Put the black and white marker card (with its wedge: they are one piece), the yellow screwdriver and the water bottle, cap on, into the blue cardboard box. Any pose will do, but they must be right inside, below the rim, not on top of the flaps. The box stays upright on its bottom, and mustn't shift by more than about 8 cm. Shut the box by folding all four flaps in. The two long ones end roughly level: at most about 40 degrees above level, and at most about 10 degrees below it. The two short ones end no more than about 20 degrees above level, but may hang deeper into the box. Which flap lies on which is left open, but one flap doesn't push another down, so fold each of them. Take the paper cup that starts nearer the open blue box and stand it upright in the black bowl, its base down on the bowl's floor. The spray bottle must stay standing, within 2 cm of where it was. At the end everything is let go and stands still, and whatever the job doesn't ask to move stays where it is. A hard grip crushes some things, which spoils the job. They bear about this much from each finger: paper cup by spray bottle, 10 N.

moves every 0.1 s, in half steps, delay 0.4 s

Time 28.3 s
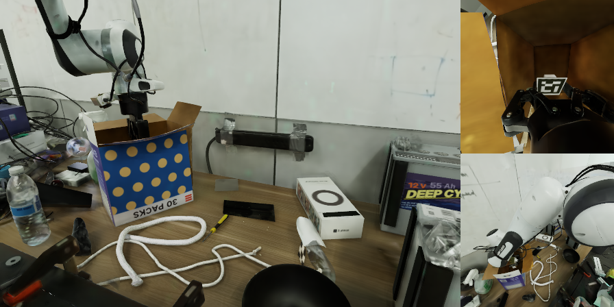C521 R438572433504599487447513584065e442438344

R501588516
R501584516
R501576516
R501564516
R500500500500500500490
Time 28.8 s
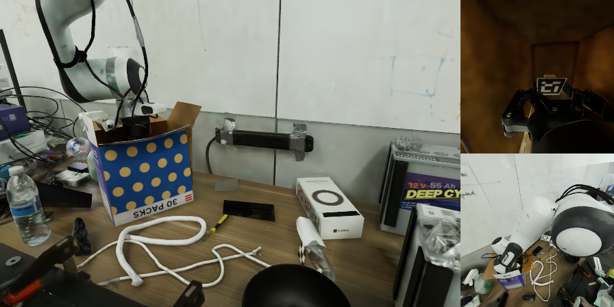C521 R438588432504599487447513583065e441447349

R500500500
R501488498
R501490494
R502490496
R502490496
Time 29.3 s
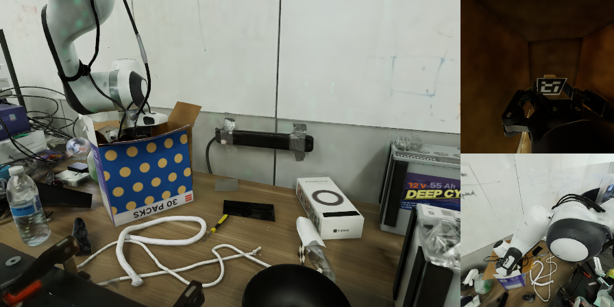C521 R438594434504599487446513583065e441452351

R502490496
R502490496497500505490
R504488497492502512490
R504486500487502523490
R504486506482504534490
R502506510487504532490
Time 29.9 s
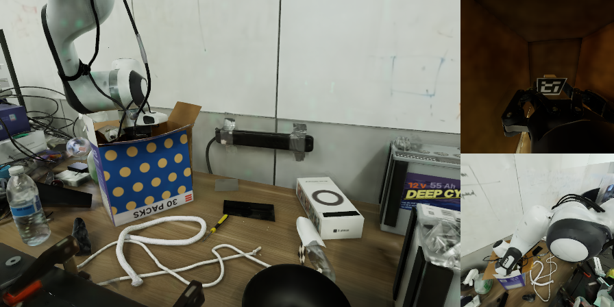C521 R438593434504599487446513583065e441452351

R499528513493502525490
R490550511497500516490
R481558507499500513490
R479550508499500511490
R482540509502500510490
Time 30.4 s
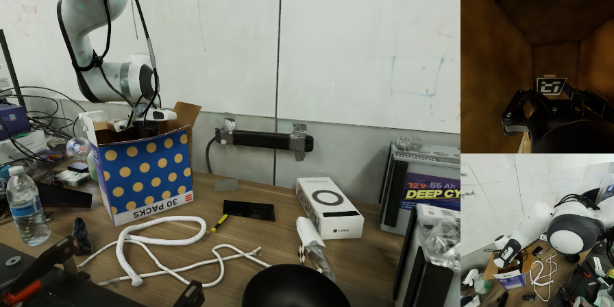C521 R441591433495598479447515583065e446454351

R488532512502500510490
R490528513503502508490
R490524513503502508490
R490524511503502508490
R490526511503502508490
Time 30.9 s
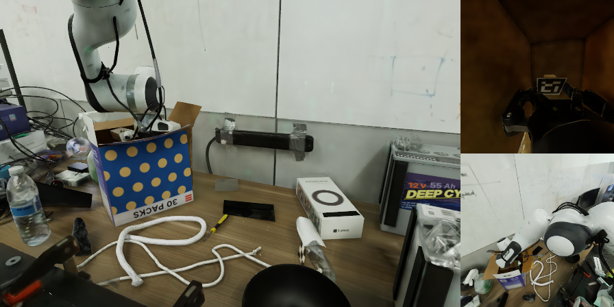C521 R440598433493597477446516583065e448460353

R490526511505502509490
R490522511505502509490
R490516511505500509490
R491512514505500509514
R491508514505500509509
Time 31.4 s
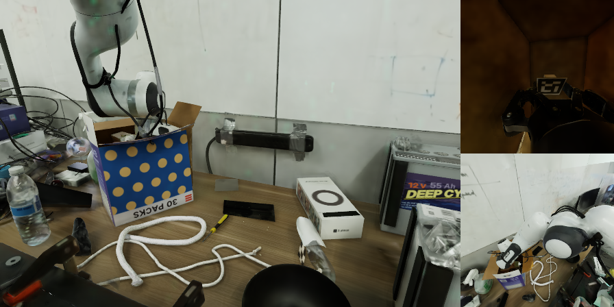C521 R440602433492597476446516583065e448463354

R491508514505502509509
R490508511505502509500
R494508508504502506500
R495508506
R496504503
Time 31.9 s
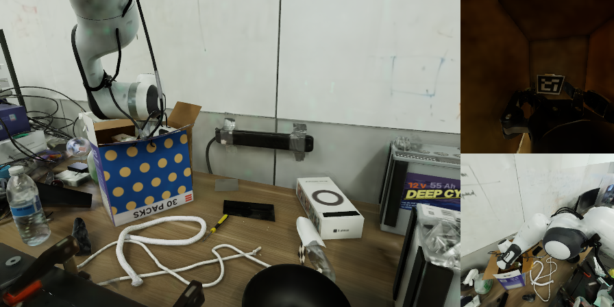C521 R440603433492597476446516583072e448464354

R496502503
hold
hold
hold
hold
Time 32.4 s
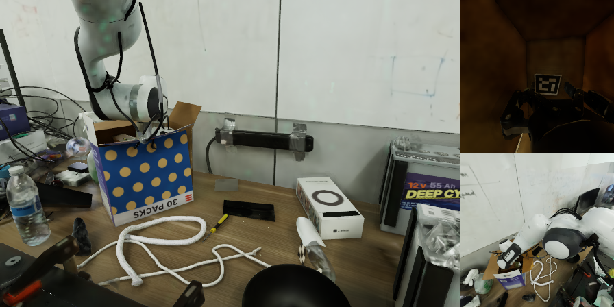C521 R439604434489597478446513583074e448466355

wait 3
R503482495
R505464494
R507436490
R509412486
R508392479
R506382472
R504378469
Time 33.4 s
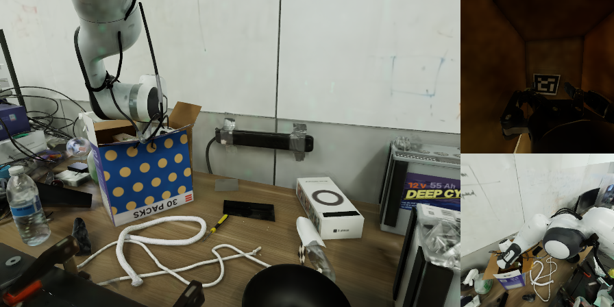C521 R439603435489597479446512583074e449465354

R503378466494500499500
R504376464494500499500
R504376464494500499500
R502360463494500499500
R502344463494500499500
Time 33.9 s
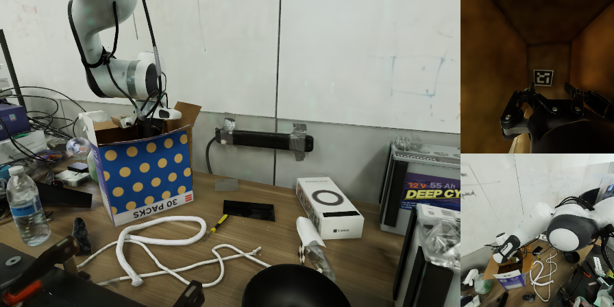C521 R439587438489597481446510584074e449454351

R501330465496496500500
R499324469500494500500
R517334455503488499460
R536346442505484498460
R559392422504484497460
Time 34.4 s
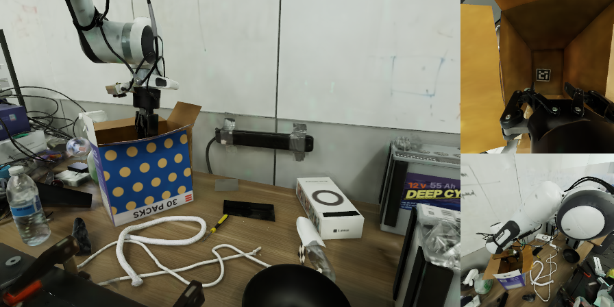C521 R440565438489597480446511583074e449441345

R577430410504484495466
R588462402503486495476
R571482419503488495486
R571492423503490493500
R573494424505490494500
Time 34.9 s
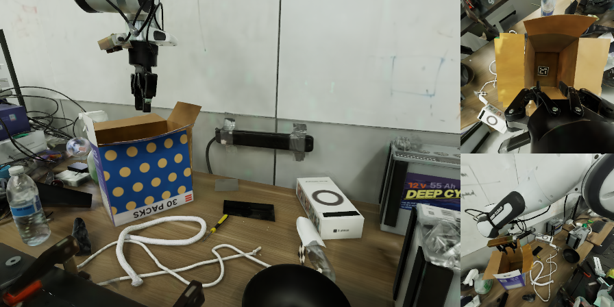C521 R443537436490598485440506580046e450426335

R581496421505488494500
R568492430505490494500
R572492428505490494500
R572490426505490494500
R579492420507488494500
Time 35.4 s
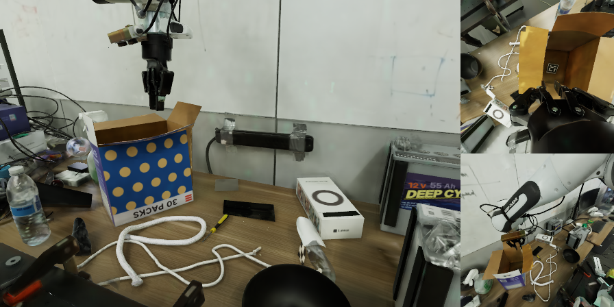C521 R455535426491599486435505576026e453418327

R567492432505490494500
R569492429505490494500
R569492429505490494500
R576492423505490494500
R565492433505492494500
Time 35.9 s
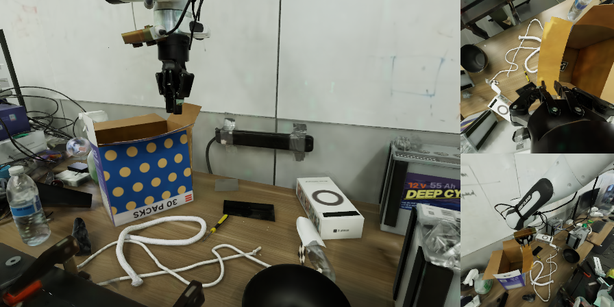C521 R469536416492599489431503572026e455413319

R567494432505490494500
R568498430507488494500
R575502425507486494500
R562502434505490494500
R553522443505488494500
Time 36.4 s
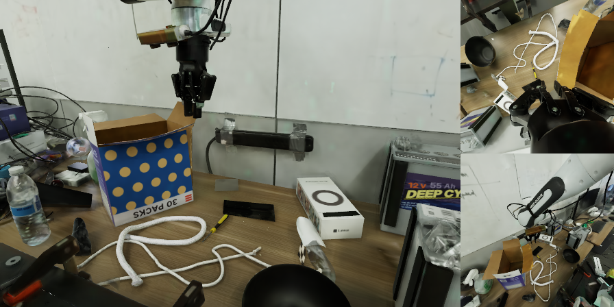C521 R482536408494599491428502569026e458410313

R545542451508486493500
R546562453508484493500
R537552460505486494500
R524564473503488493500
R511574490505488494500
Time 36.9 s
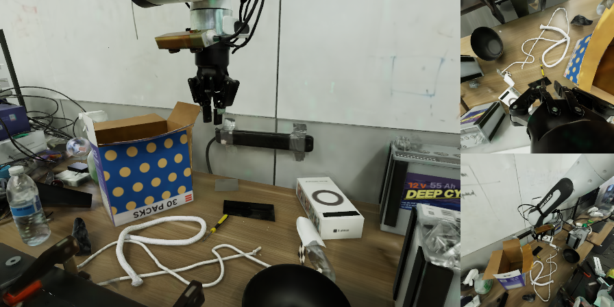C521 R494539400496600495424500565026e460408310

R503588499505486494500
R501576498503488495500
R496580503503488495500
R493582510504488495500
R490588513504488495500
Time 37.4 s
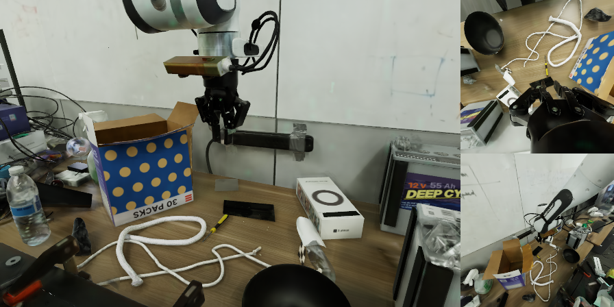C521 R499548396498600499420499560026e462410311

R490574511503490495500
R492574512503490495500
R495568515503490495500
R494564517504490495500
R494558517504490497500
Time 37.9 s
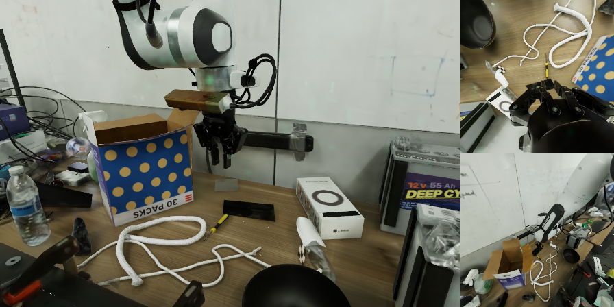C521 R497565397500600502416499555026e465417321

R495550515502492496500
R499536513502492496500
R499528511502494496500
R500524509502494496500
R498522508502494496500
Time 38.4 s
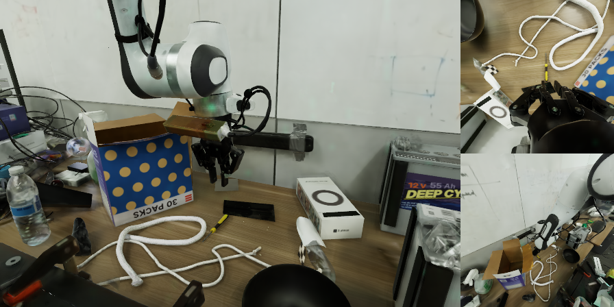C521 R495577399501600504414499552026e467423329

R497520507502494496500
R497520507501494498500
R497520507501494498500
R497516505501494498500
R500510504501494498500
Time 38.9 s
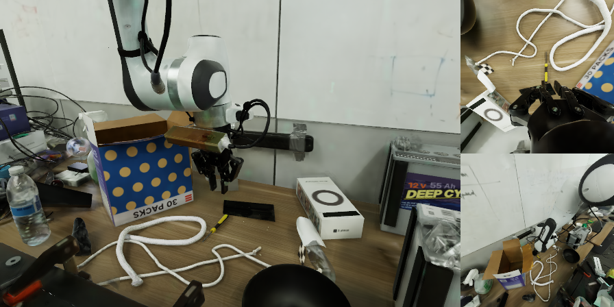C521 R495582401502600505414499550026e468427332

R501506503
hold
hold
hold
hold
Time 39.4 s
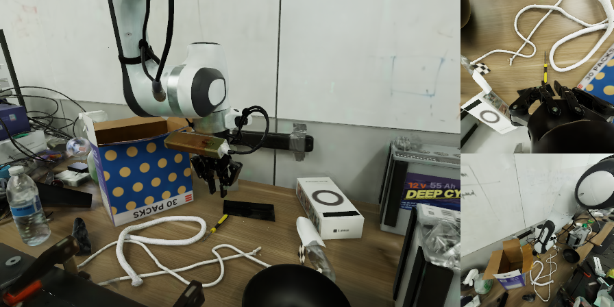C521 R495585402502600506413499549026e468430334

hold
hold
hold
hold
R502518501
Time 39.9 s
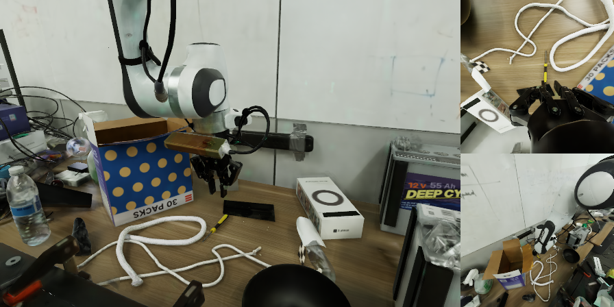C521 R495585402502600506412499547026e468430334

R501536503
R502564505500500500500
R502582510
R503586512500498500500
R505564513
R505554513
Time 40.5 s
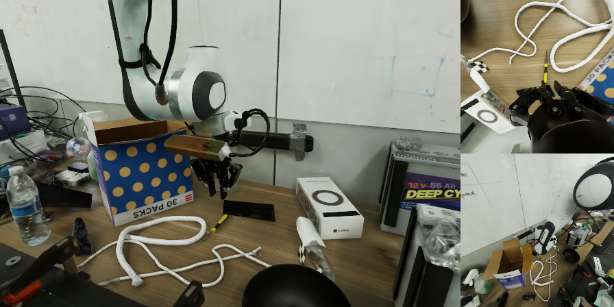C521 R494588402503600506412499547026e469432336

R505542513
R503536512
R502534510
R503530508
R501524507
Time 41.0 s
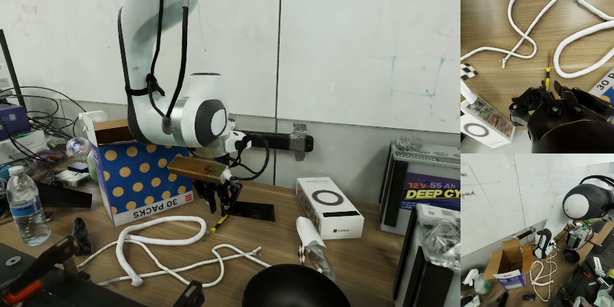C521 R495600402503600506411500546026e471441341

R501520507
R501520507
R502520505
R502518505
R502512505
